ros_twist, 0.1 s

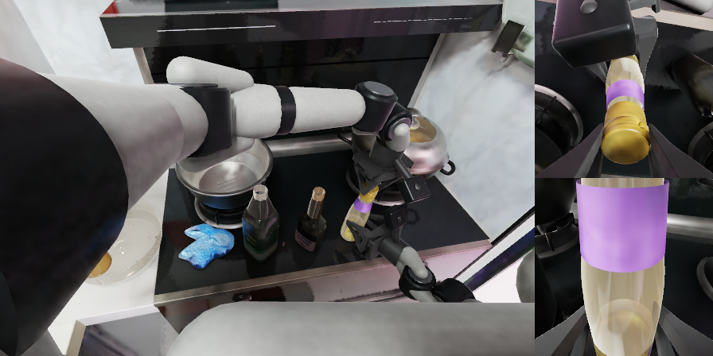R 458 -180 77, 84 52 -16, 53 -85 0, 47. L 460 -178 198, 0 1 -100, -33 94 1, 33. Base. Camera 62 60 637, 70 -1 -72, 0 -100 2

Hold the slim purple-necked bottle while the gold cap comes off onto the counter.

right_twist: {linear: {x: 0.003, y: 0.000, z: 0.000}, angular: {x: 0.00, y: 0.00, z: 0.00}}
right_gripper: {position: 0.001}
left_twist: {linear: {x: 0.000, y: 0.000, z: 0.000}, angular: {x: 0.01, y: 0.04, z: 0.72}}
left_gripper: {position: 0.000}
cmd_vel: {linear: {x: 0.000, y: 0.000}, angular: {z: 0.00}}
